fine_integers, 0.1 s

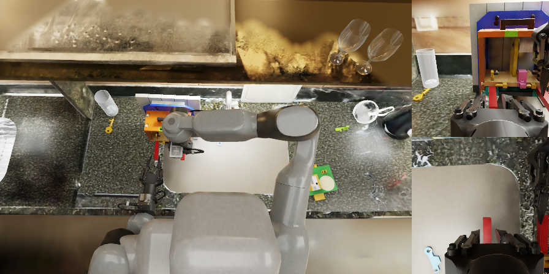R 368 80 113, 1 0 -100, 2 100 0, 31. L 347 190 112, 97 -2 -26, -2 -100 0, 31. Camera 50 -5 1217, 33 -1 -94, 1 -100 1
36829,7950,11261,321,31280,45,3067,34684,18992,11155,24780,-272,19021,3135

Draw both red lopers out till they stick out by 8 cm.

36882,7887,9698,456,31355,-53,3098,34684,19008,11170,24777,-269,19020,3152
